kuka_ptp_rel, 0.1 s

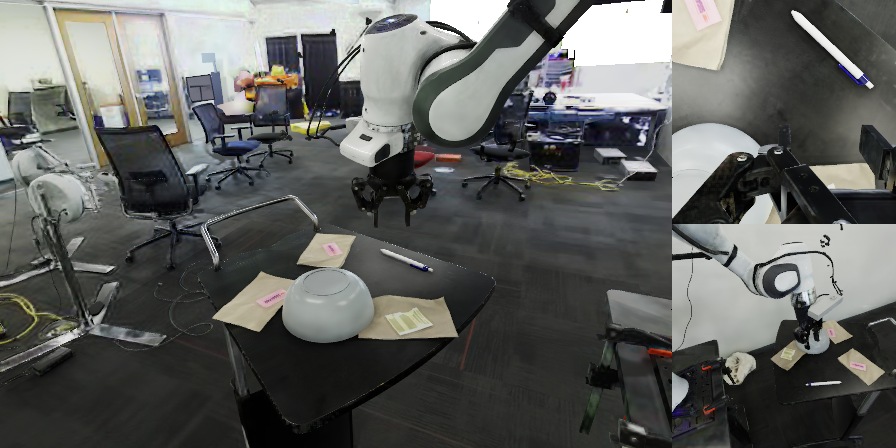R joints 0 14 -7 -123 -24 142 -102, 585 -104 146, 10 -28 -95, -92 -39 2, 55. Camera 362 538 449, 43 -80 -41, -89 -45 -5

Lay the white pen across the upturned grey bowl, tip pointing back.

PTP_REL {A1 -2.54, A2 0.82, A3 1.04, A4 1.50, A5 2.98, A6 -1.17, A7 -7.42}
GRIP(47.4)
